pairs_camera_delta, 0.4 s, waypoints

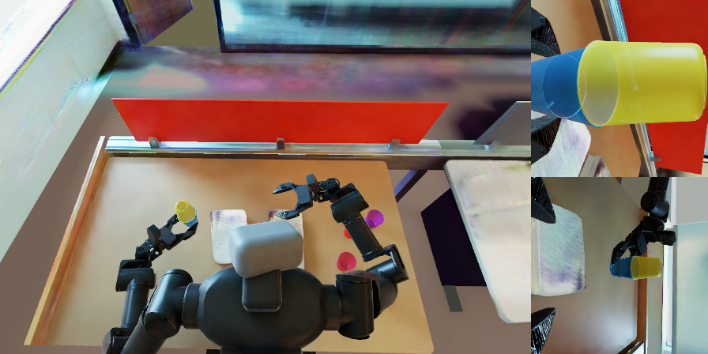R 29 113 1174, -92 25 29, -7 -86 51, 92. L -327 185 1263, 60 -50 62, 78 55 -31, 63. Camera 1327, 1 -51 -86

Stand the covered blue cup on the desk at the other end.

R: position x=-1 y=+0 z=+0 rotation rx=-0.1 ry=+0.2 rz=+0.0 grip=-1 | L: position x=-85 y=+12 z=+9 rotation rx=+0.1 ry=-7.9 rz=-13.9 grip=-5
